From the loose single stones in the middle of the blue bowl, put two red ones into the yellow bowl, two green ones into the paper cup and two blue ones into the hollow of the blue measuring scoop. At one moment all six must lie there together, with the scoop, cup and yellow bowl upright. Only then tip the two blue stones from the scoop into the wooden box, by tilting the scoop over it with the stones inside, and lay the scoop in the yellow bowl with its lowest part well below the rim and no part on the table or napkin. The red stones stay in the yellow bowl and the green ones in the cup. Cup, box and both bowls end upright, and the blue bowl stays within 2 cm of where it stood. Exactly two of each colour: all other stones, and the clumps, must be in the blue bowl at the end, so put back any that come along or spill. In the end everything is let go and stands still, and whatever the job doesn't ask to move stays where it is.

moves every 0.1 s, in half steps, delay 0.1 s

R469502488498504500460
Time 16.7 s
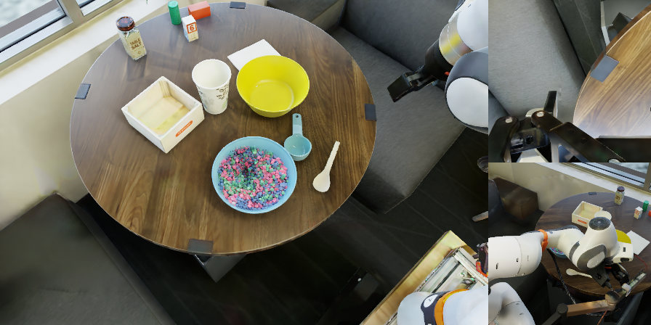C563 R587634364503596528408514464087e620548233

R436506477496508503460
R396510462493514504460
R371512451491518506460
R360514447489520506460
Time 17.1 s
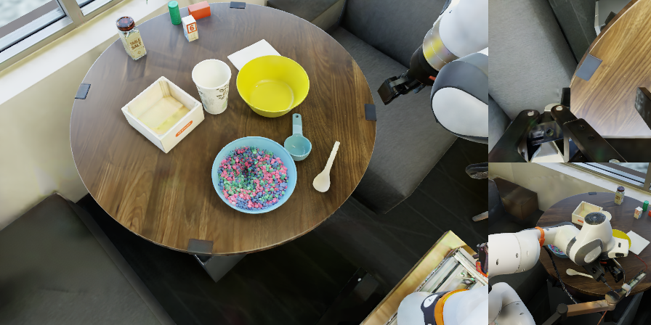C563 R575635360503596527406512468053e618548234

R356512448489520506460
R357510450487522507469
R355508452487522505480
R356508454487522505490
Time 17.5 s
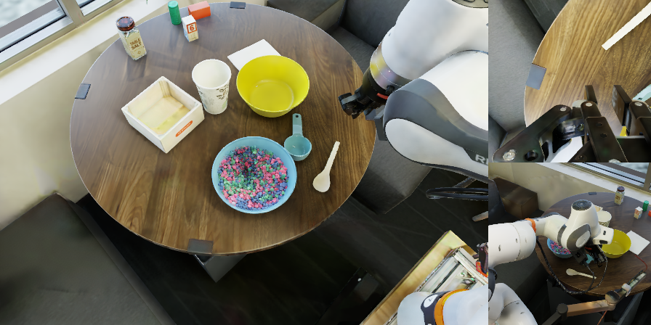C563 R554638351502597523403508476012e615547237

R354508457487522505500
R354508457485522505500
R354508457485522505500
R363508459485522505500
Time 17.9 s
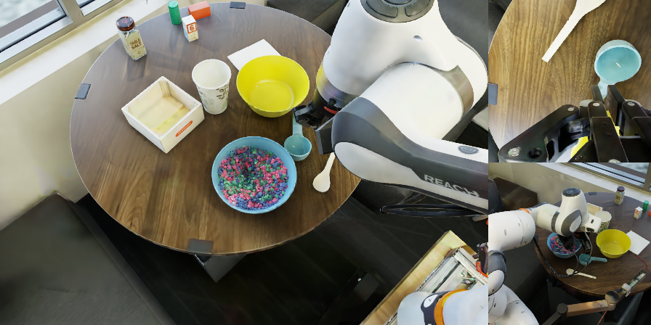C563 R536639344502598520401505484012e610545242

R370508462487520505500
R385508467487518505500
R396506471489516504500
R411504476488514502500
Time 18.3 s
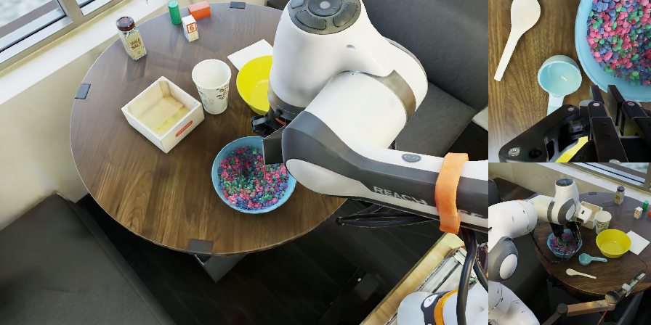C563 R516641337500599516400501493012e603544250

R422502477488512502500
R437500482490510502500
R448498484490510502500
R465498489492508500500
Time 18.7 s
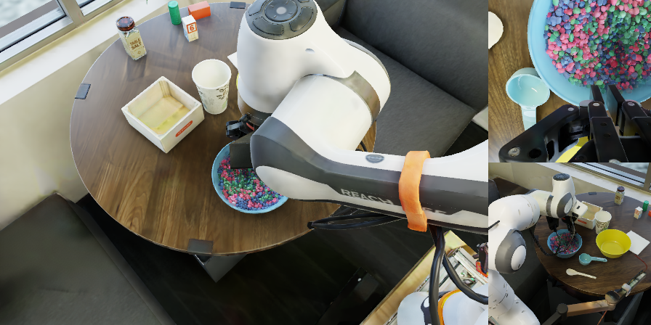C563 R508642335500599513400500497012e599544254

R476496493494506499500
R485496495494504499500
R491494496
R493494495
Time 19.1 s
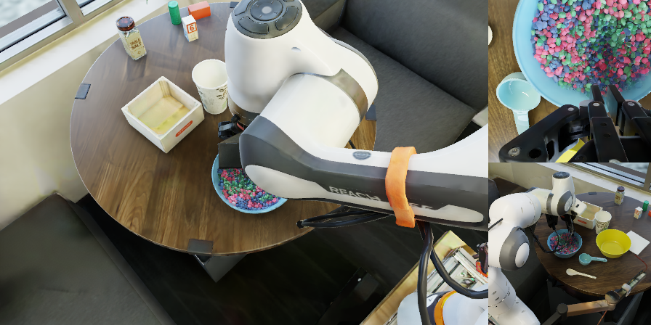C563 R505642334500599512400500499012e598544257

R493494495
R493494495
R493498497
R495500497
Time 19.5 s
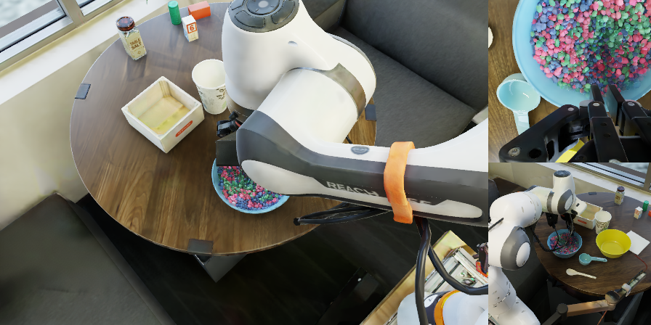C563 R504641334500599511400500500012e597544257

hold
hold
hold
hold
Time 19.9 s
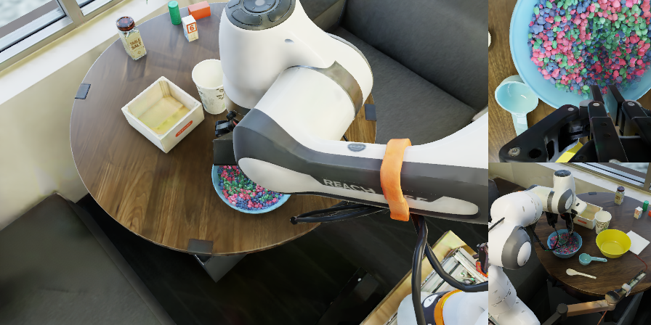C563 R504642334500600510400500500012e597544257

hold
R499510494516508499500
R496522489530516496500
R492534483549524492500
R493546477559526490500
R496546478562526491500
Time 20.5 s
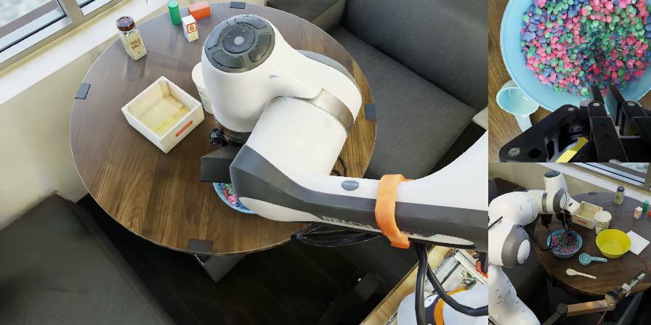C563 R502644332506597523401504510012e596544257

R497544484560526494500
R499540494552522495500
R500536498546520497500
R500532502538518496500
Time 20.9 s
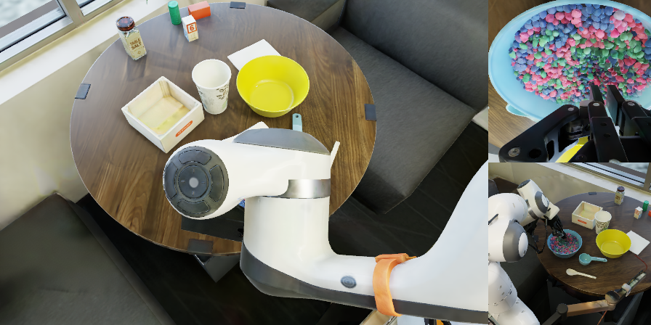C563 R500650326515586548403503524012e593545255

R499528504532516495500
R497522507524512497500
R493516507520508496500
R494510509512504498500
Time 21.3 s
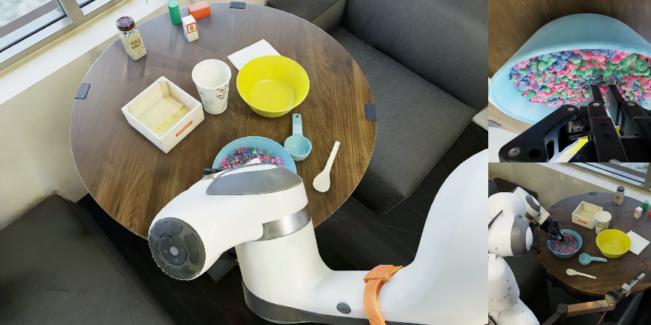C563 R501653325522577560406500533012e589545258

R494506509508500498500
R494502511
R496500511
R498500509
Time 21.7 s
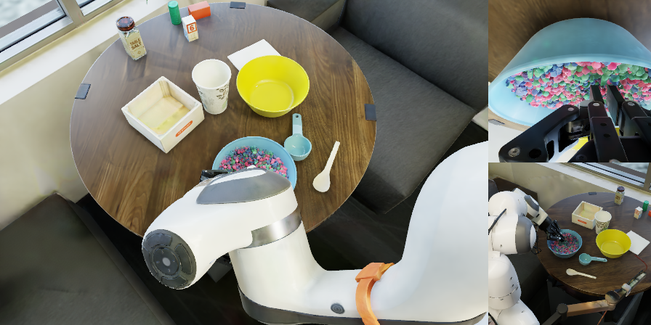C563 R500654325523575562407499536012e587546261

R500502508
R499504506
R501504506
R501502504
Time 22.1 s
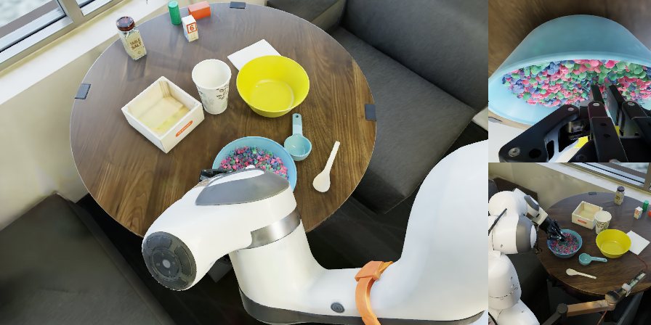C563 R500654326523574563406500534012e587546261

hold
hold
hold
hold
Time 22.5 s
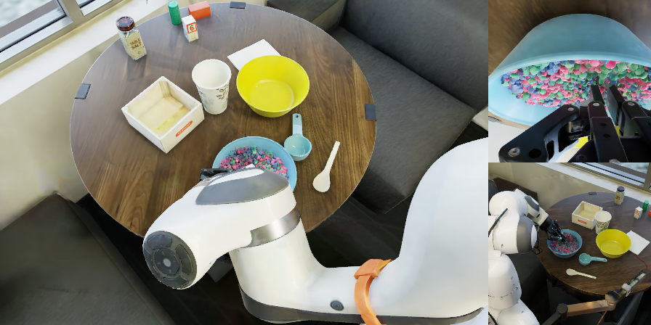C563 R500654326523574563406500534012e586546262

R500506500
R500512502
R500516500
R502520500
R502518500
R502516500
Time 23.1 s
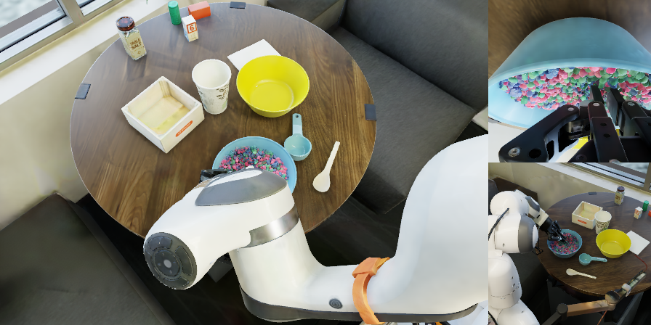C563 R500656327523574563406500534012e586546263

R502512498
R502510498
R502510498
R502508498
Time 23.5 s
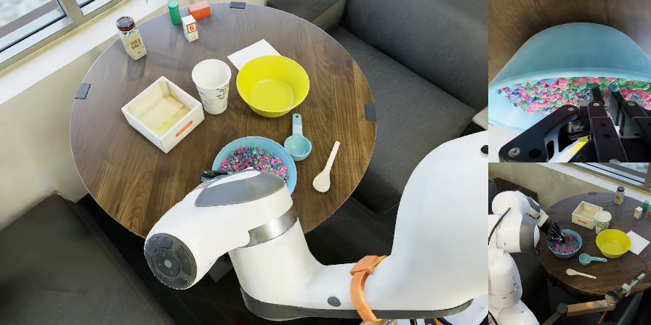C563 R500657327523574563406500534012e585546263

R502508498
R502506498
R502506498
R502506498
R500504498
R500504498
hold
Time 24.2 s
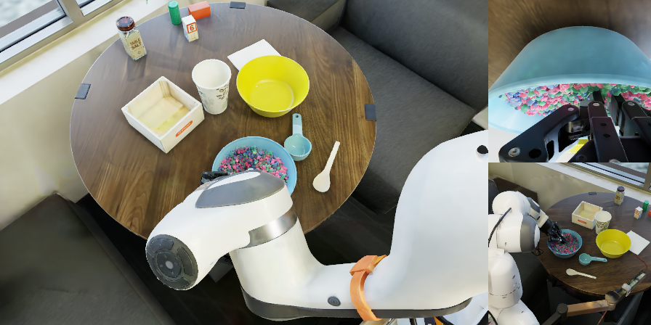C563 R500658326523574563406500534012e585547264

hold
hold
hold
R500498502500500500488
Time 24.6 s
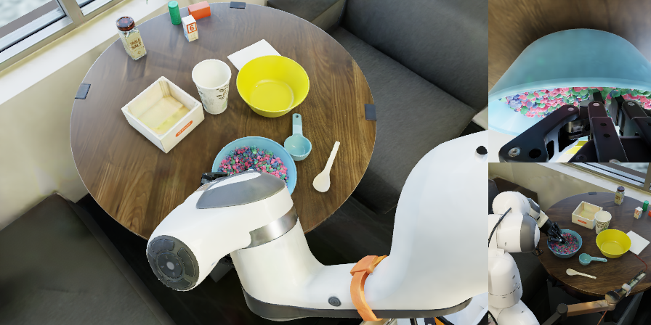C563 R500658326523574563406500534012e585547264

R500498502500500500487
R500498502500500500490
R500498502500500500495
R500498502500500500495
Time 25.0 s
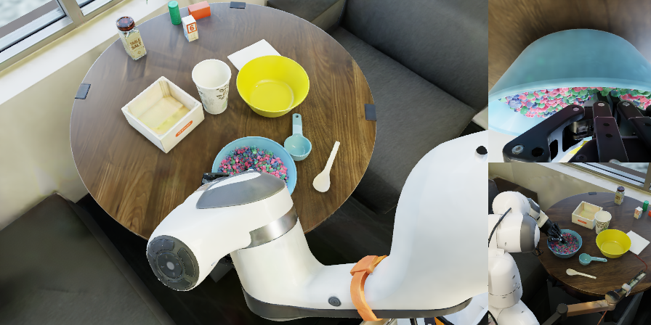C563 R500658326523574563406500534005e586546263

R500498502500500500495
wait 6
R500484500490498502495
R500470502479496506495
R503462504458494513495
R507454507444492516495
R510456508441490518495
